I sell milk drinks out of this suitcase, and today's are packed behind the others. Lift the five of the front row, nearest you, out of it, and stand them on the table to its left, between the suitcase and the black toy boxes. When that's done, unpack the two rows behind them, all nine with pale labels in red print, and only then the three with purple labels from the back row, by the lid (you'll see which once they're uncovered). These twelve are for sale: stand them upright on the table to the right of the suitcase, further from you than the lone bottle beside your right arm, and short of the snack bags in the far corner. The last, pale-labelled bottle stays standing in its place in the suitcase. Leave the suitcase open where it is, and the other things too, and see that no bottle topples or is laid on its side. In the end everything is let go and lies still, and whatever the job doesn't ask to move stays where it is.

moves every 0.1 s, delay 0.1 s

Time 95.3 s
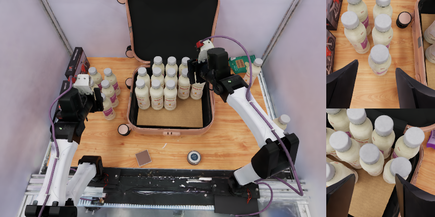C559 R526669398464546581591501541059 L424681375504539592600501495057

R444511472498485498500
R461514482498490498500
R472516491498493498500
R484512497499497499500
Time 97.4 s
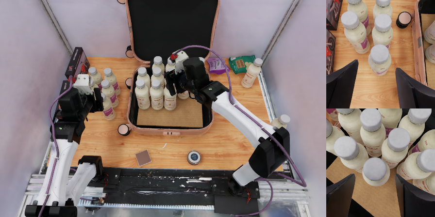C559 R505676390450548572582500557059 L424681375504539592600501495057

R492523514
R494514512
R496503508
R498497505
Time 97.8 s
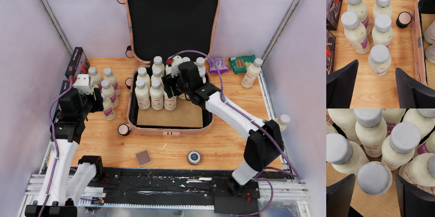C559 R503685394451550571582500557059 L424681375504539592600501495057

R500496504
R501498502
R501499501
hold
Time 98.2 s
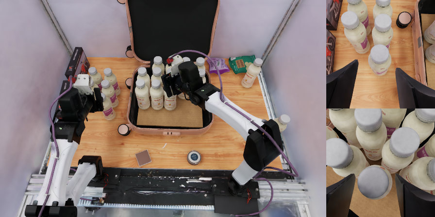C559 R502684394450548572582500557059 L424681375504539592600501495057

hold
R501500500500500500465
R500500500500500500465
R500499500500499500476
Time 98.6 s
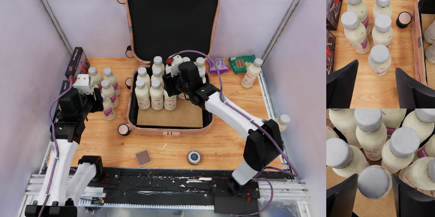C559 R502684394450548572582500557045 L424681375504539592600501495057

R500499500500500500485
R500499500500500500485
R500499500500500500485
R499477502503500502490
R497454504507500505490
R499425503510500507490
R501397502512500509490
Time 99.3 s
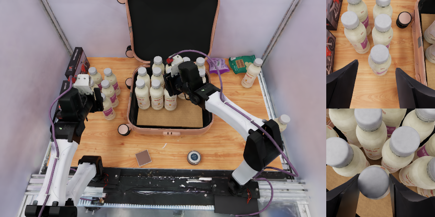C559 R503684394451550571582500557040 L424681375504539592600501495057

R507378502516501511490
R514372500518503512490
R533394494515506510490
R550417485511508507490
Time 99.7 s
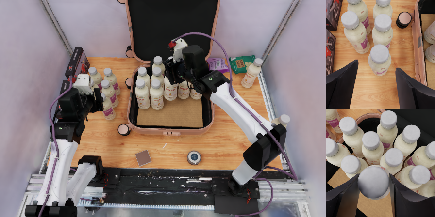C559 R504661395449543575583500556040 L424681375504539592600501495057

R572436481509513505490
R587438479510517505490
R593438486513521506490
R594446494514523505490
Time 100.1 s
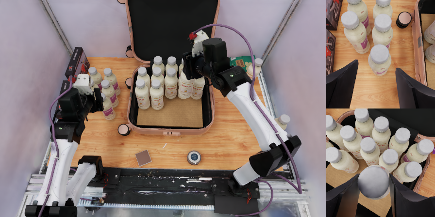C559 R525653392461546580590500544040 L424681375504539592600501495057

R588459512513524504490
R583472527511524503490
R576480542511522502490
R570484552512520501490
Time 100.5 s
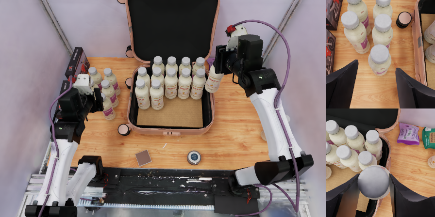C559 R554649395483543589598500518040 L424681375504539592600501495057

R561487562514517501490
R556484568517514501490
R551480570521512500490
R549477572523510499490
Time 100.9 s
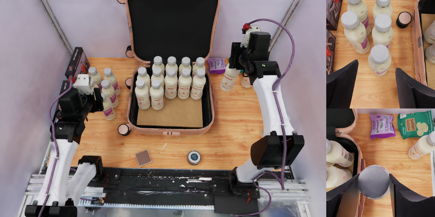C559 R575664411501552586600500499040 L424681375504539592600501495057

R545476572525509498490
R542477572526507498490
R536478566526506497490
R532478560526505497490
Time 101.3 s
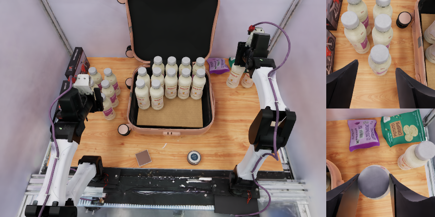C559 R589680428510552585599500488040 L424681375504539592600501495057

R523473548525503497490
R517468540525502497490
R511461530524501497490
R507461523523501497490
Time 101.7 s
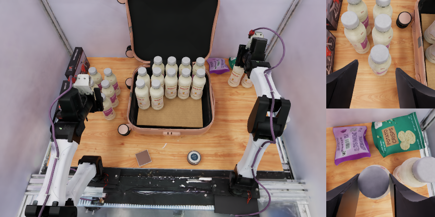C559 R596692438513549586599500485040 L424681375504539592600501495057

R504488513511501499490
R503516505500501500490
R503510505
R502498505
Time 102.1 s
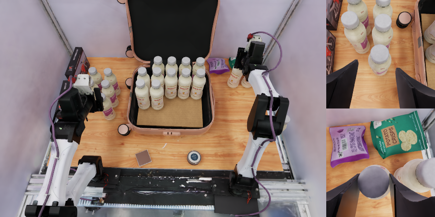C559 R596697439514548586599500485040 L424681375504539592600501495057

R502498503
R501498503
R502498503
R502498503
R502498503
R501498503
R501498502
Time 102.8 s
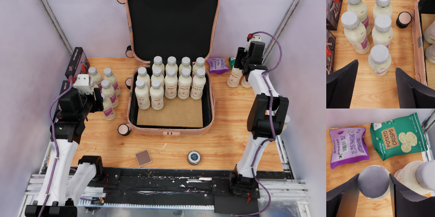C559 R597697440514548587599500485040 L424681375504539592600501495057

R501498502
R501498501
R501498501
R501498501
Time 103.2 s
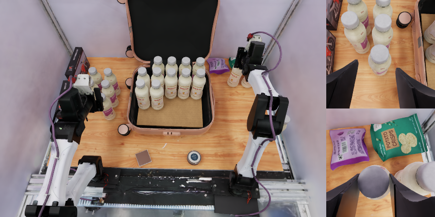C559 R597697440514547587599500484040 L424681375504539592600501495057

R501498501
R501498500
R501498500
R501498500
R501498500
R501498500
R501498500
R501498500
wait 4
R500498501500500500520
R500498501500500500520
R500499500500500500517
R498502499
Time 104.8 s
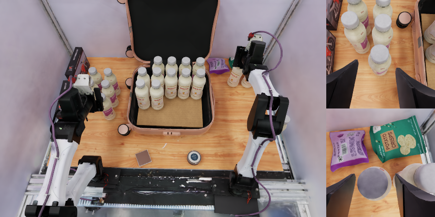C559 R597696441514546588599500484058 L424681375504539592600501495057

R497505498
R497505498
R497505498
R496491489
R495478479
R491463470
R487446462499498500500
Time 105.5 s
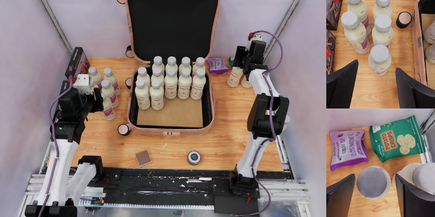C559 R597695440514547587599500484059 L424681375504539592600501495057

R467440458500494500500
R448444457500490500500
R426459457498485500500
R415473456496482500500
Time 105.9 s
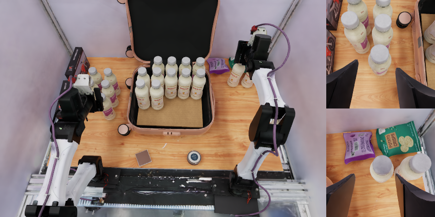C559 R589677431510544589599500489059 L424681375504539592600501495057

R414488454494481500500
R417495454494481500500
R418499454494480499500
R418498454495480499500
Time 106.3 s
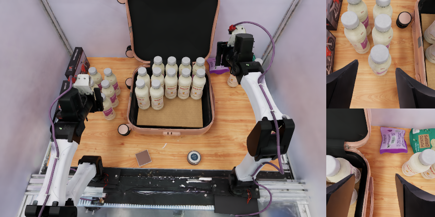C559 R561670421491544589600500510059 L424681375504539592600501495056

R418499454496479499500
R419500454496479499500
R421503454496479498500
R422504455497479498500
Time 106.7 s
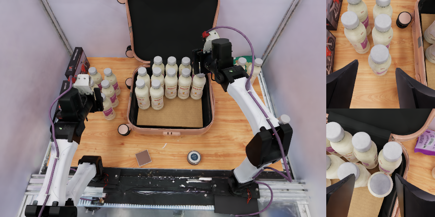C559 R533668410471546584594501533059 L424681375504539592600501495056

R423506456497479498500
R424507459498480498500
R432510465498482498500
R438513472498484498500
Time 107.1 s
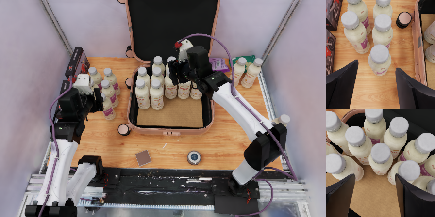C559 R506669397452547574584501554059 L424681375504539592600501495056

R454513484499489498500
R466509491500493499500
R481501497502496501500
R490494500503498502500
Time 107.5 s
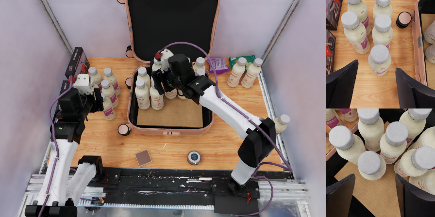C559 R492675390445551566577501564059 L424681375504539592600501495056

R495490501503499502500
R496492501503499501500
R497493500
R497492500
